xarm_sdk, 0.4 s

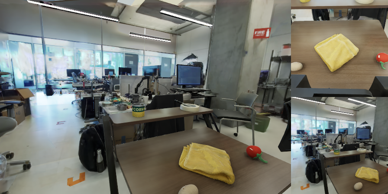R 479 31 178, 79 1 -62, 0 -100 -1, 38. Camera 361 471 342, 90 -40 -18, -40 -92 3
arm.set_servo_cartesian([478.7, 31.1, 178.0, -179.0, -52.0, -0.6])
arm.set_gripper_position(432)

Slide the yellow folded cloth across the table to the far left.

arm.set_servo_cartesian([525.6, 40.0, 129.5, -179.5, -54.2, -2.0])
arm.set_gripper_position(437)
